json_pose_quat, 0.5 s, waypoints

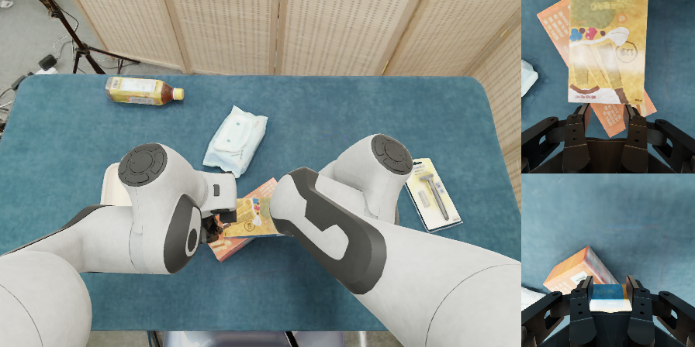R 441 -87 108, -3 30 -95, -99 -12 0, 40. L 418 93 110, 3 -19 -98, -99 -13 0, 40. Camera 241 -10 844, 37 1 -93, 6 -100 1
{"right": {"position": [0.441, -0.087, 0.108], "rotation": [0.102, -0.741, 0.654, 0.113], "gripper": 0.040}, "left": {"position": [0.418, 0.093, 0.110], "rotation": [0.062, 0.749, -0.655, 0.072], "gripper": 0.040}}

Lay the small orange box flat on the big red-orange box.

{"right": {"position": [0.449, -0.062, 0.107], "rotation": [0.099, -0.748, 0.645, 0.122]}, "left": {"position": [0.426, 0.102, 0.111], "rotation": [0.064, 0.755, -0.648, 0.074]}}
